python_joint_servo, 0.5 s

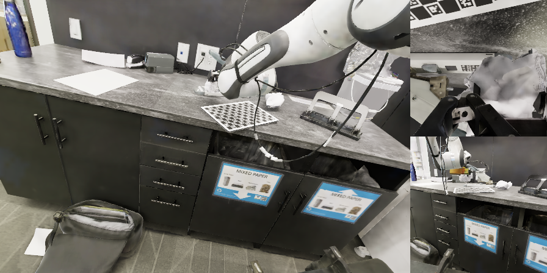R joints 6 45 0 -88 -10 184 9, 874 108 108, 76 9 -64, -12 99 0, 60. Camera 35 370 368, 81 -25 -53, -18 -97 19
arm.servo_j([0.105, 0.786, -0.004, -1.539, -0.174, 3.213, 0.154])
arm.gripper.move(0.060)

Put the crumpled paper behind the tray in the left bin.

arm.servo_j([0.103, 0.781, -0.004, -1.554, -0.172, 3.225, 0.157])
arm.gripper.move(0.021)
